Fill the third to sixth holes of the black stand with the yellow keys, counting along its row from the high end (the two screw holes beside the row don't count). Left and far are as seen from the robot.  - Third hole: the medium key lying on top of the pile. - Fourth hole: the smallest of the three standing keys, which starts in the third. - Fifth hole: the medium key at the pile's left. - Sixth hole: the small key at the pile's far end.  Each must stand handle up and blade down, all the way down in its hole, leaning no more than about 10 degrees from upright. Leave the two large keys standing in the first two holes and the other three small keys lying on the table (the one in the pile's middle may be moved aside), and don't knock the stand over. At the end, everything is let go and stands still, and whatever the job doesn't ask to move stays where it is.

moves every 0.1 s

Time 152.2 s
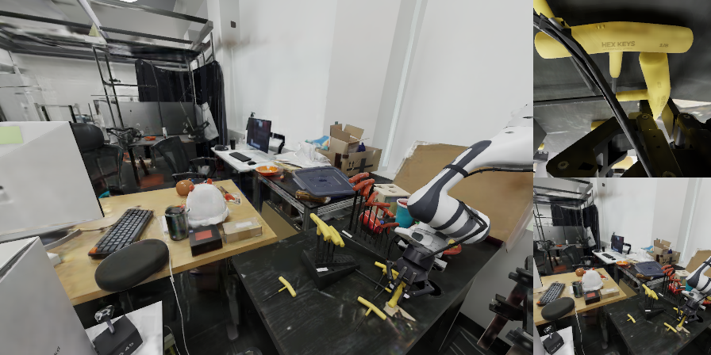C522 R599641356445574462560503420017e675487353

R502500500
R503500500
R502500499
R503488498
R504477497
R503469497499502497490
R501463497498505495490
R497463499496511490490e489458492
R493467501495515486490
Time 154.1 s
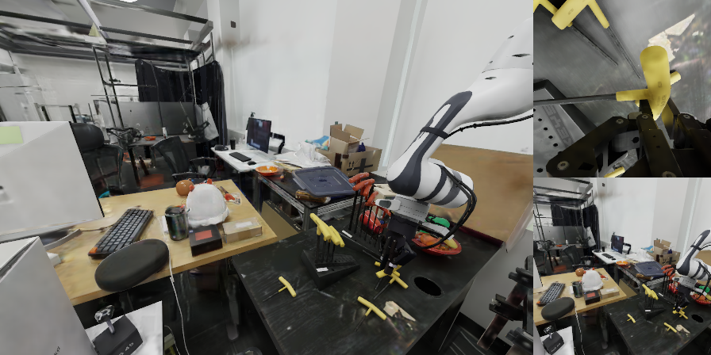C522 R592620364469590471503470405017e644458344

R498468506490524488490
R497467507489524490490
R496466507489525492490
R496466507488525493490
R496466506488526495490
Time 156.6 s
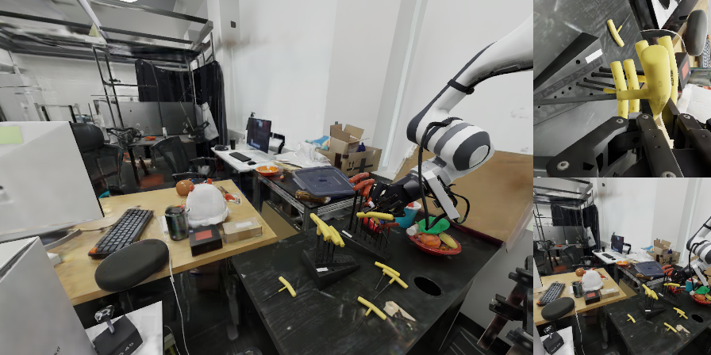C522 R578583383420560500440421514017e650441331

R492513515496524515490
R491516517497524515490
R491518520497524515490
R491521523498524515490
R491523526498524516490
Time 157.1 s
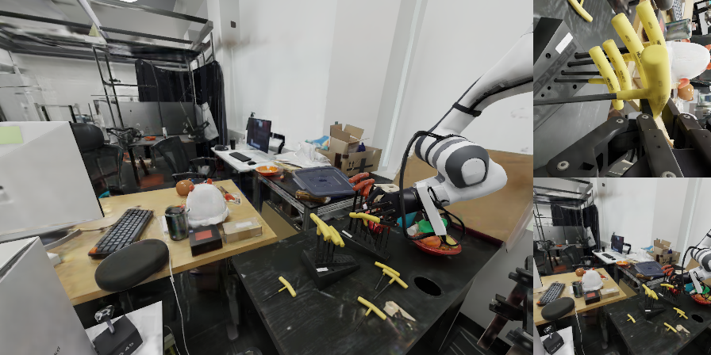C522 R574587389414546521462414533017e653448338

R491526527498524516490e513543531
R492529528499524516490e512547531
R493532529499524515490
R495533528499524514490
R498528522500518510490
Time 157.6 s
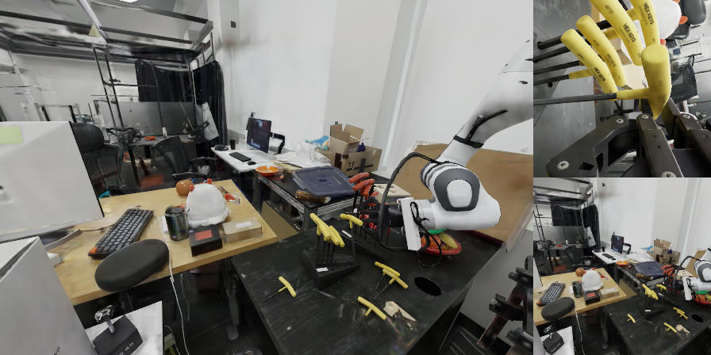C522 R569594397415530543489410542017e655461347

R499526519500515507490
R500523518500512505490
R499520517500511504490
R499517514500509503490
R499515511500507502490
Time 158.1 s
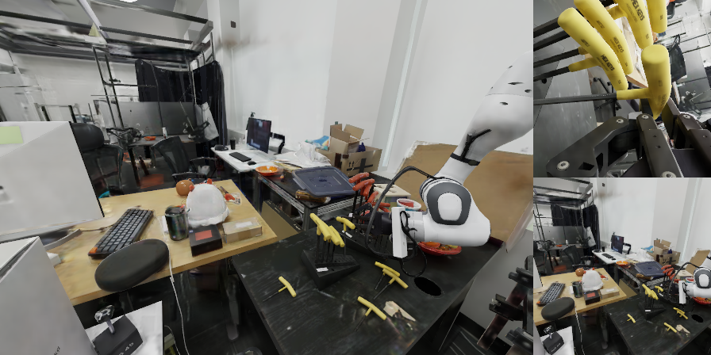C522 R568599401418525551499410543017e656470351

R498515509500505501490
R497514508500505500490
R496514507500504500490
R495514506500504500490
R496513505500504500490
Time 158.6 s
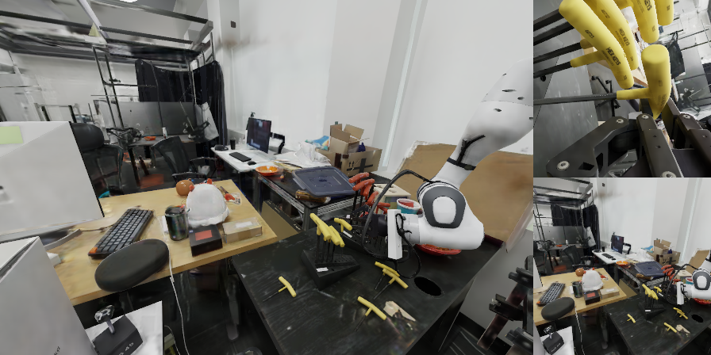C522 R567602403418524553501410543017e656474353

R497511504500504499490
R499509503500503499490
R500508502500503499490
R500507502500503499490
R500508501500503499490
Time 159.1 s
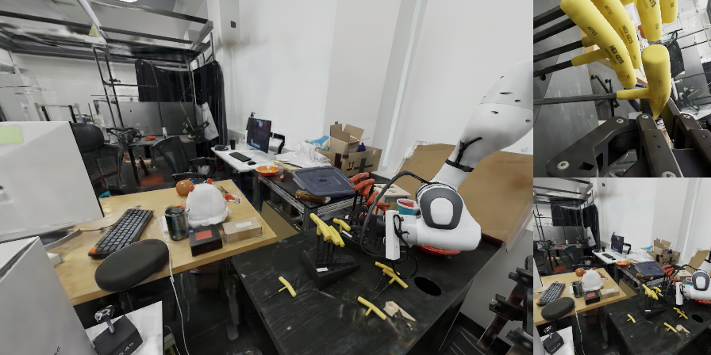C522 R566603404419524553502410543017e656475353

R500507500
R500505500
R501503501
R502500502
R502499502
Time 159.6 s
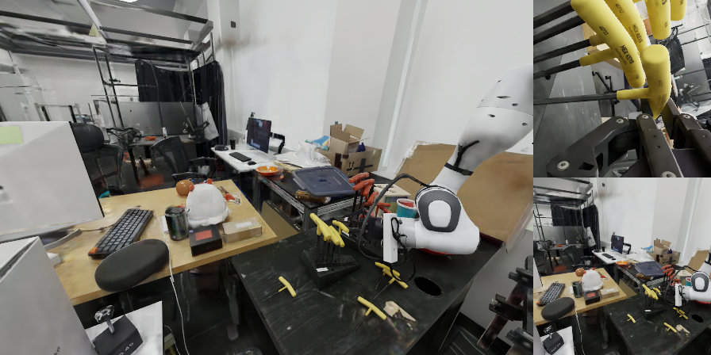C522 R566605404420524555502410543017e656477354

R502499501
hold
hold
R500500498
R500500498
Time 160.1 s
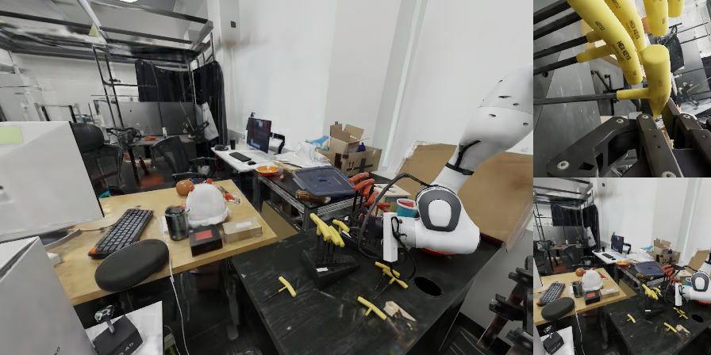C522 R566605405420524555502410543017e656477354

hold
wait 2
R498500498
R495501498
R494502498
R494503498
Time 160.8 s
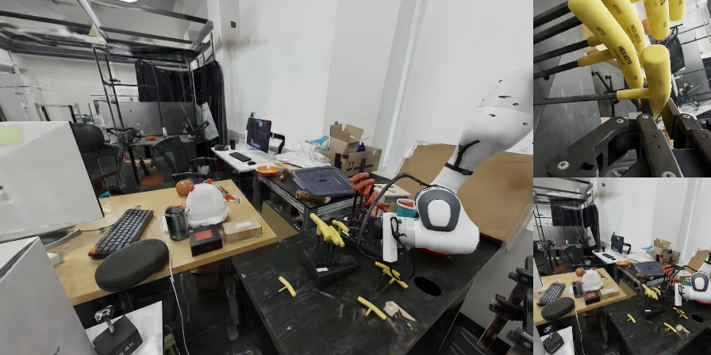C522 R565605404420524555502410543017e656477354

R495504499
R496505501
R497505503
R496505504
R496506504
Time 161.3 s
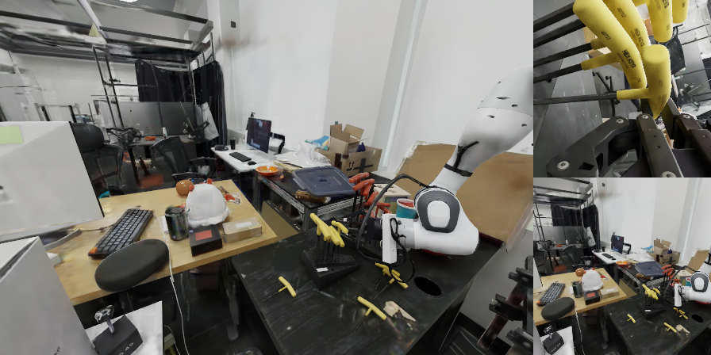C522 R565605404420524555502410543017e656478354

R496506504
R496506504
R495506504
R495505504
R495505504
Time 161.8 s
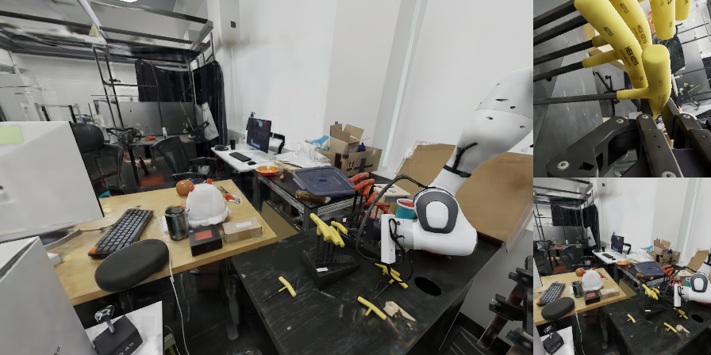C522 R565606404420524555502410543017e656479354

R495505503
R495505502
R496506502
R496506501
R497505502
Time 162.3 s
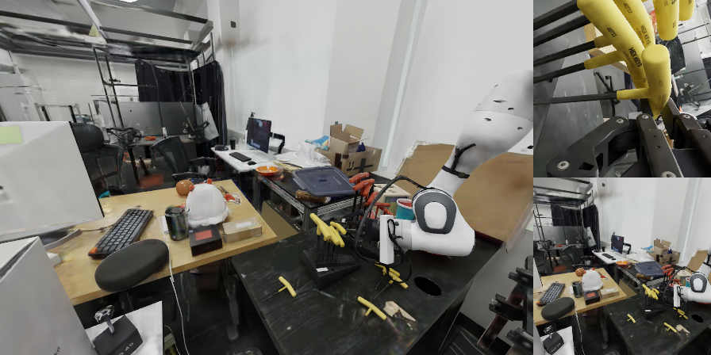C522 R564607404420524555502410543017e656480354

R498504502
R499503502
R499503501
R499503501
R499503501
R500503501
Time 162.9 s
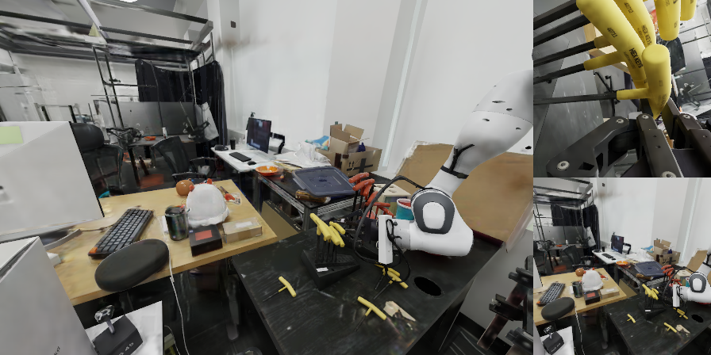C522 R563607405420524555502410543017e655480354

R501503500
R501502499
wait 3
R501500498501500501490
R502499497503500501490
R502499494505500502490
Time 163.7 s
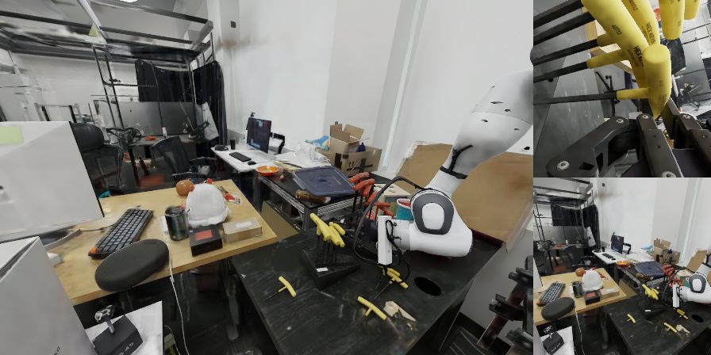C522 R563608405420524555502409542017e654481355

R502498492507500502490
R503498490509500502490
R503499488510500503490
R503500487511500502490
R503501486511500502490
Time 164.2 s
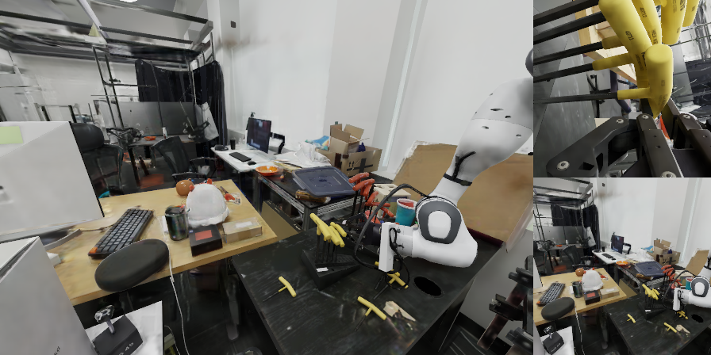C522 R564607403420517558505406534017e655483355

R502503485511499501490
R502504485511499501490
R502505488508499500490
R501507488507499500490
R501509487507499499490
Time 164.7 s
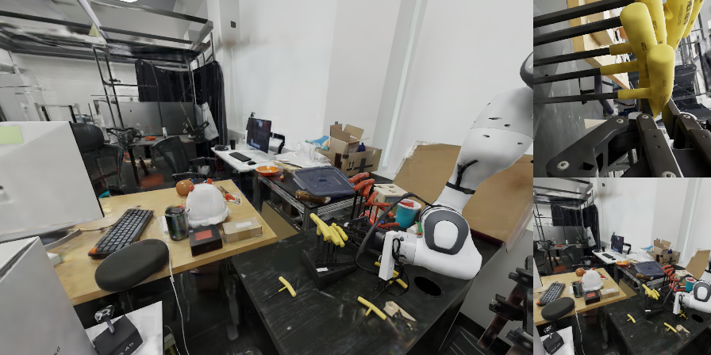C522 R564606400420509560507403524017e655486356

R501510487507499498490
R501512488506499498490
R501512490504499498490
R501513491502499498490
R501512492
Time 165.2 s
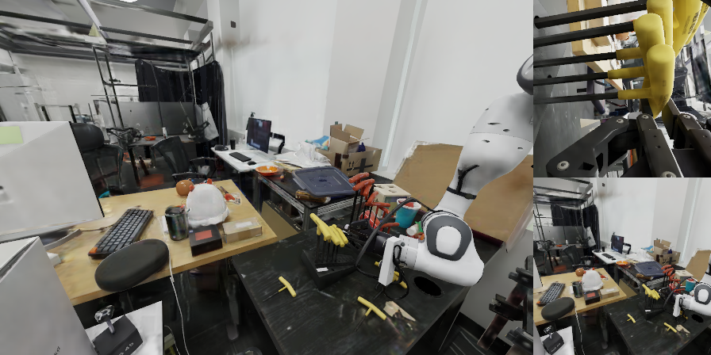C522 R564607398420506560506402518017e655489356

R501512493
R501511493
R501511493
R501510493
R501510494
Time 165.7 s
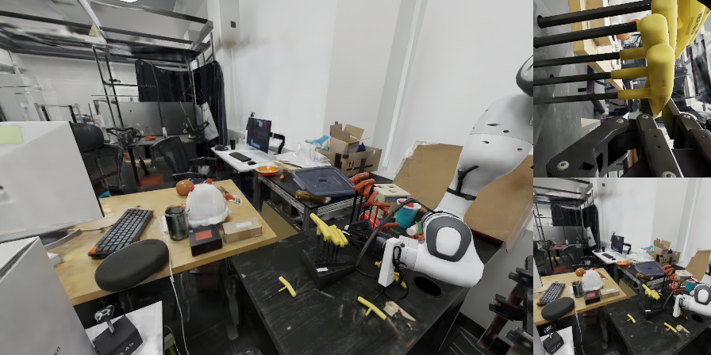C522 R564607398420506560506402517017e655489356

R501509494
R501509494
R501508494
R501508494
R502508494
R502507495
R502507495
R502506495
R501506495
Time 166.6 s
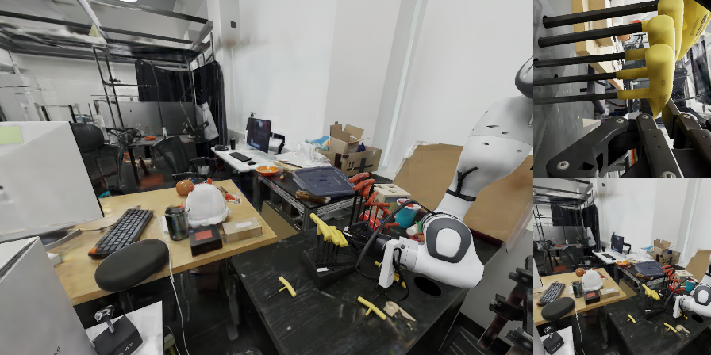C522 R564608398420506560505402517017e655490356

R501505495
R501505496
R501504496
R501504496
R501504496
R501503497
R501503497
R501502497
R501502498
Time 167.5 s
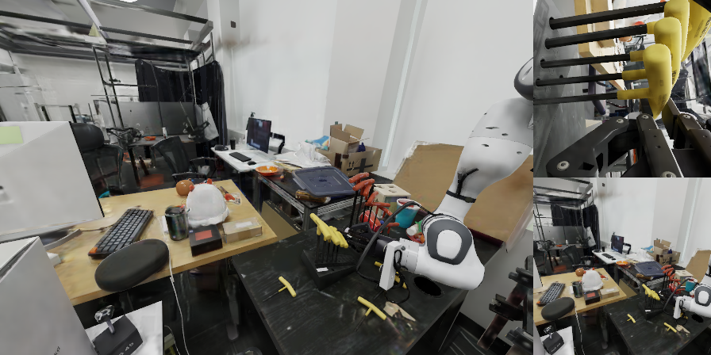C522 R564609397420506560505402517017e655491356

hold
hold
hold
hold
hold
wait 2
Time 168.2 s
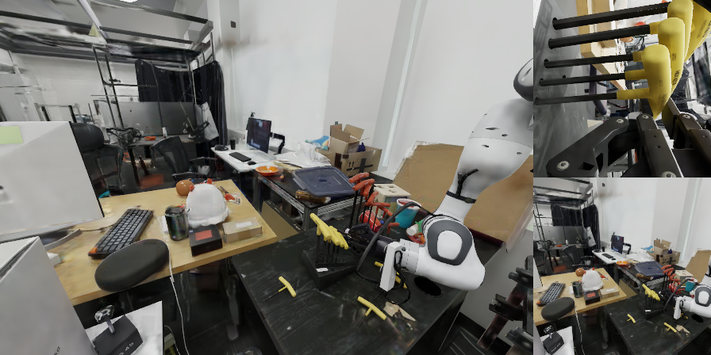C522 R564610397420507559504402517017e656491356

R500498500500500500514
R501498500500500500511
R501498500500500500511
R501496502501501501505
R500494504
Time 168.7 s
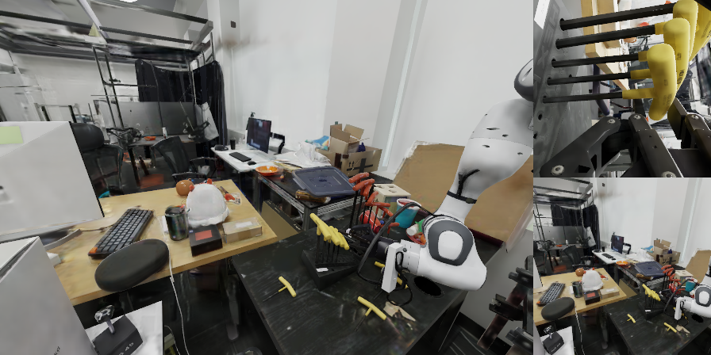C522 R565611396420508559503402518028e656491356

R500494503
R501494504
R503494505
R508494506
R512494508
R524482507496496499500
R533470505491493497500
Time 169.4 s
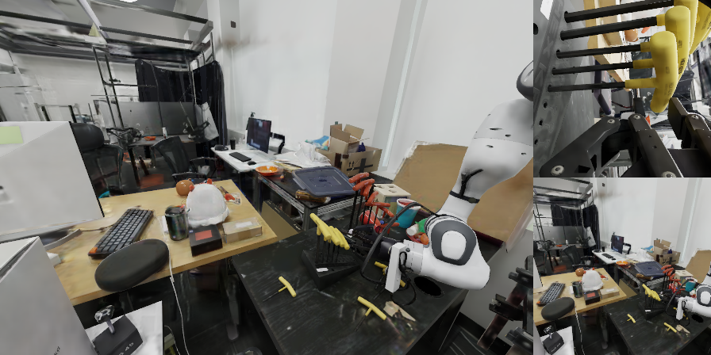C522 R568612396419510558502402520028e658489356

R538454498484490497500
R538439491480488498500
R531440485477492500500
R525447482475496500500
R517462481475502501500
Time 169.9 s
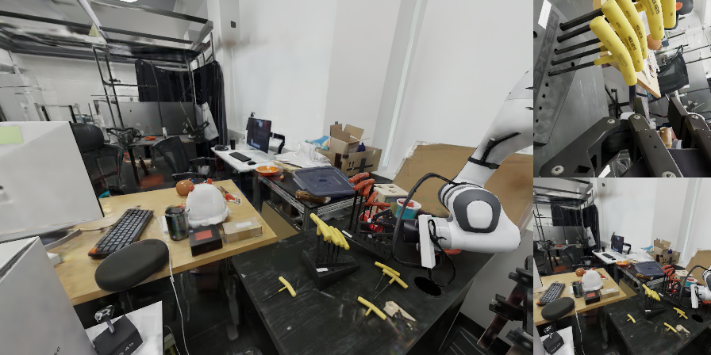C522 R582601394415527545496411545028e664469350

R511473483475506502500
R508482486475510503500
R508487491476513503500
R511489493477515502500
R513489495477516502500e493472483
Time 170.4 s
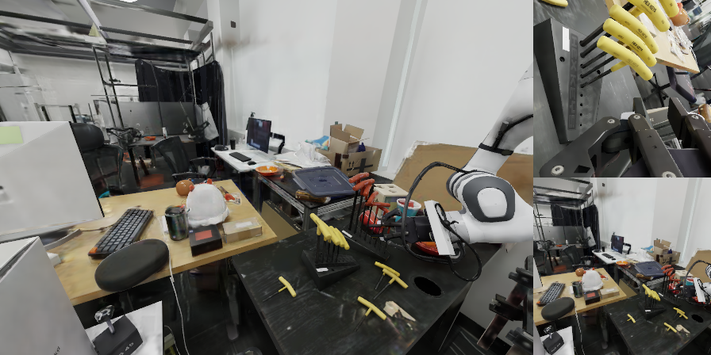C522 R588601387420542544502430571028e663459346

R517490495478516502500
R519490496478517502500
R522494497478517502500
R523496498478517503500
R524501501479518504500
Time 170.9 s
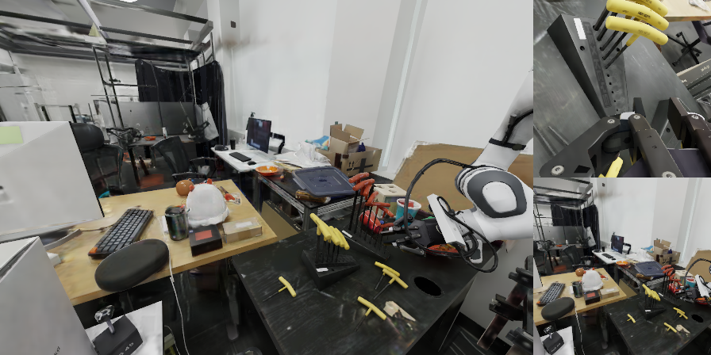C522 R597606383429556543516454587028e664455343

R525505503479518504500
R524512506479519504500
R522518509480520505500
R518526513481520506500
R515535517481521506500
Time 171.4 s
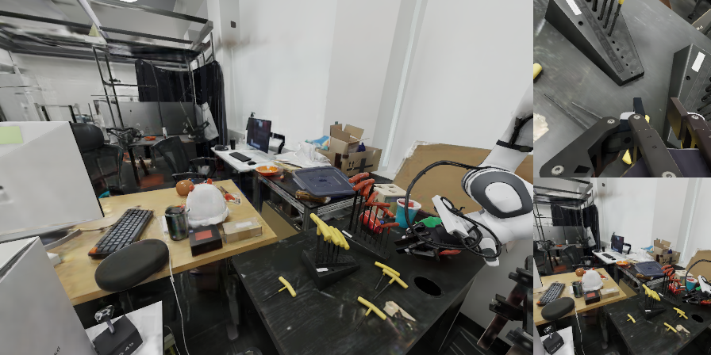C522 R608612381436565540534476591028e667456343

R508528517487516505500e500524514
R504530518489516505500e497527515
R501529518491516504500
R499528518491515504500
R497522517493512503500
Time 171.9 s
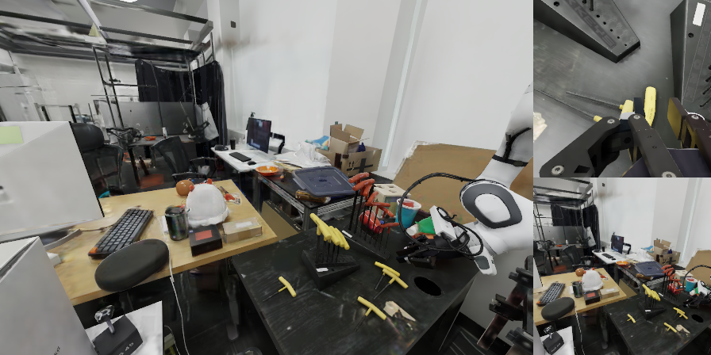C522 R613623383440569541550493586028e669466348

R493518518495509502500
R491515519497507502500
R489512519499506502500
R489510518499505501500
R490509517499505501500
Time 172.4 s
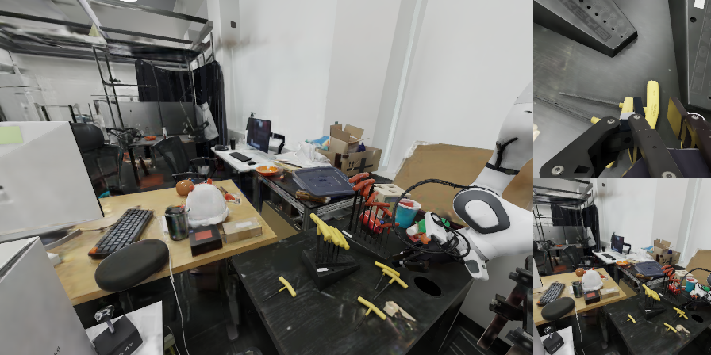C522 R612630385442570541556498583028e669472351

R491508517499505501500
R491507518500505501500
R491507517500505501500
R492504516500504501500
R493502515500503501500
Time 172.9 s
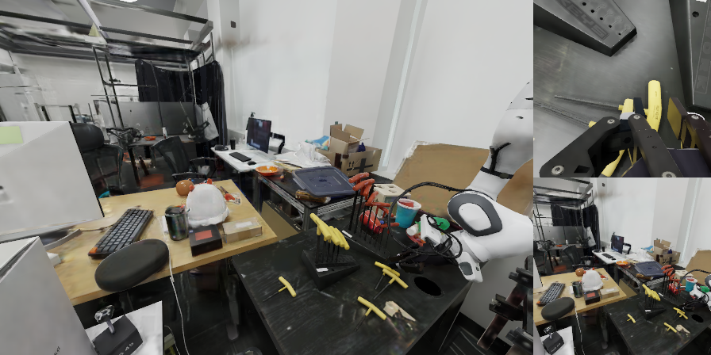C522 R610633386443571541557499582028e668475352

R494499514500503501500
R495498514500503501500
R494497513501503501500
R494497513501503501500
R494497511
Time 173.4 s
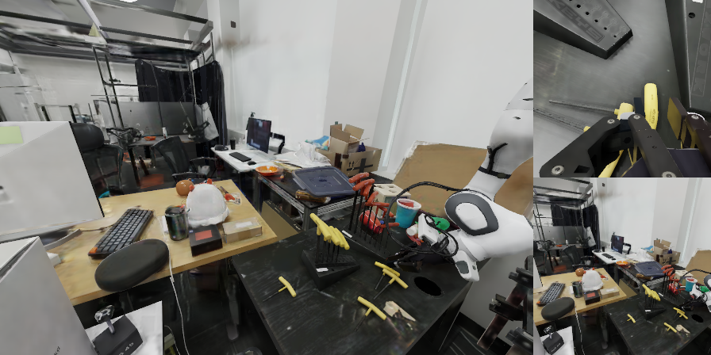C522 R610634388443571542559499581028e667476352

R496498507
R498498504
R500498502
R502498501
R502498501
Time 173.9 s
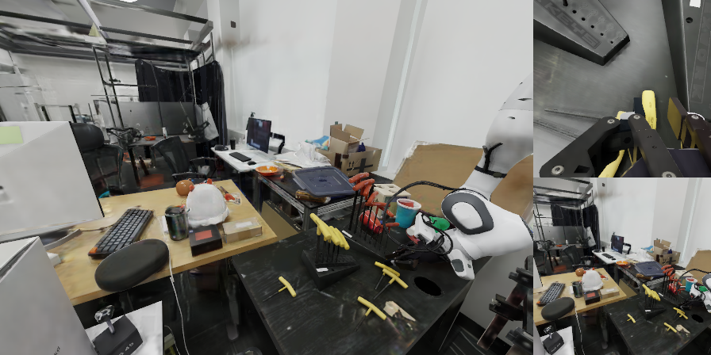C522 R609634389443571543559499580028e665476353

R501498500
R500498499
R500498499
R500498498
R500498498
R500498498
R500498499
R500498499
R500498500
R500498500
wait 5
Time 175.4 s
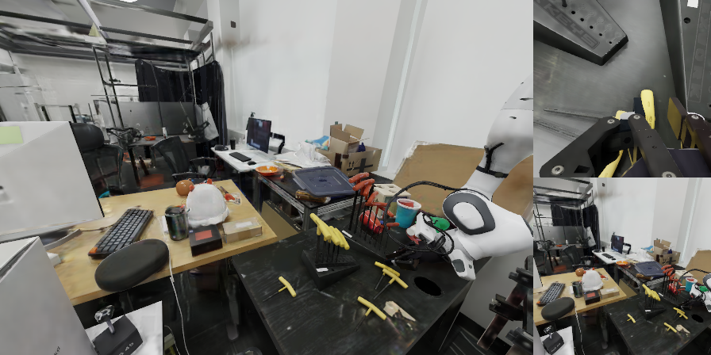C522 R609633389443570543560499580028e666476352

hold
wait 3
R496505503
R491509507
R491510507
R490515509
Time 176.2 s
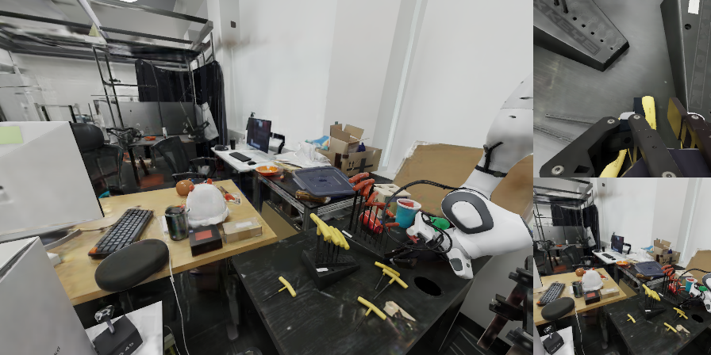C522 R608632390443569543560499580028e665476353

R490519509
R491520507
R491521506
R492521506
R493520505
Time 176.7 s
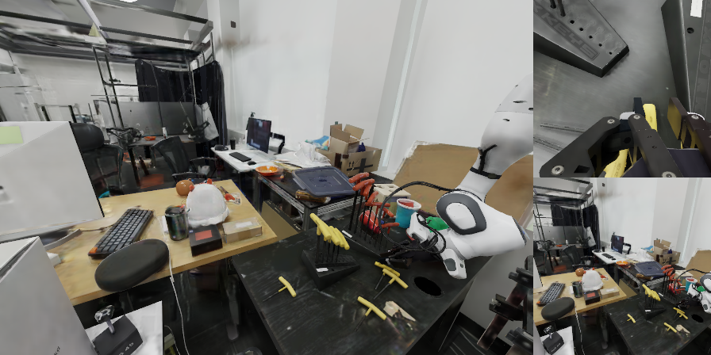C522 R605634392442569544560499580028e664478353

R493521505
R493522505
R494521505
R495519504
R497517503
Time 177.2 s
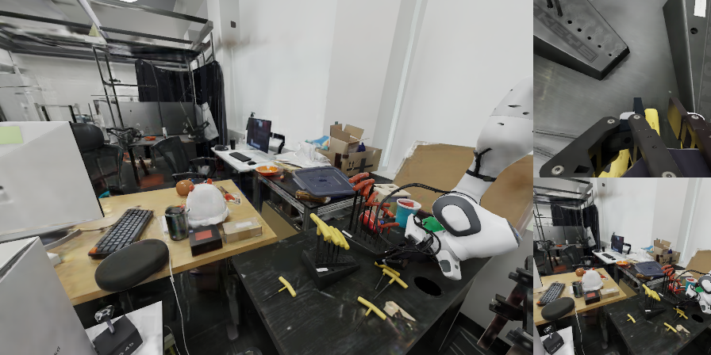C522 R604636393442568544560499580028e663480354

R498516502
R499515501498500498500
R499515501498500498500
R499514501
R499511500
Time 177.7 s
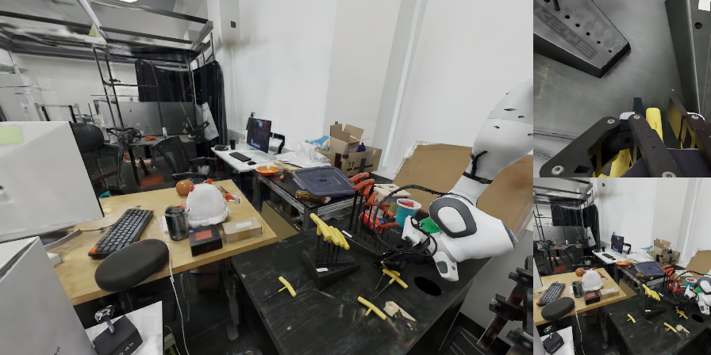C522 R603639393443570543560500580028e663482355

R501507500
R502503500
R502499501
R502497501
R501497500
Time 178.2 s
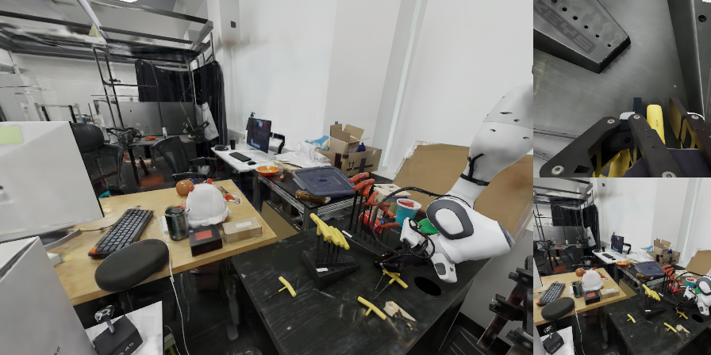C522 R603641394443570543560499580028e662484355

R501497500
R501497499
R500497499
R500497499
R500497499
R500497499
R500497499500500500471
R500497499500500500471
R500497499500500500474
R500497499500500500483
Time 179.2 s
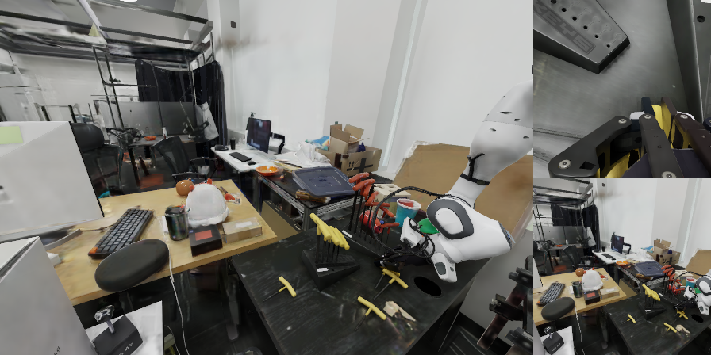C522 R603641394443570543560499580013e662484355

R500498499500500500487
R500498499500500500487
R500499500500500500487
hold
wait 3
R496497502502503503490
